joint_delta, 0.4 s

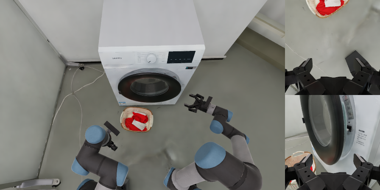R joints -221 -69 114 -117 -17 -106, 624 -299 464, 56 78 -28, 81 -59 -3, 85. L joints -203 -117 117 -90 -89 18, 329 258 570, 0 2 -100, -66 -75 -2, 85. Camera 224 58 1468, 41 -1 -91, -4 -100 0

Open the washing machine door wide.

R496510499503514467500
